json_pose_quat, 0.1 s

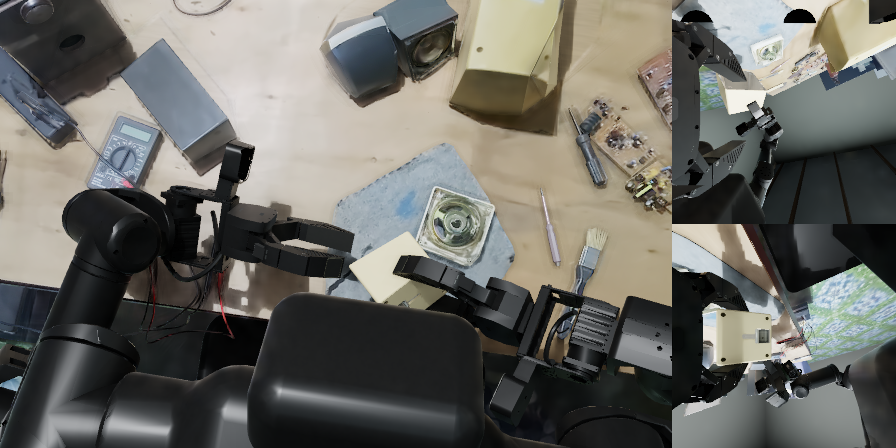R 202 -63 113, 22 85 -48, 28 42 86, 91. L 214 2 175, -9 -99 4, -41 8 91, 107. Camera 97 16 1103, 17 2 -99, 14 -99 0
{"right": {"position": [0.202, -0.063, 0.113], "rotation": [0.020, 0.181, 0.842, 0.508], "gripper": 0.091}, "left": {"position": [0.214, 0.002, 0.175], "rotation": [0.712, 0.668, -0.179, 0.120], "gripper": 0.107}}

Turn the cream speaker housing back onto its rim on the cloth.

{"right": {"position": [0.204, -0.057, 0.110], "rotation": [-0.027, 0.227, 0.854, 0.469], "gripper": 0.065}, "left": {"position": [0.214, 0.007, 0.177], "rotation": [0.712, 0.669, -0.178, 0.118], "gripper": 0.108}}
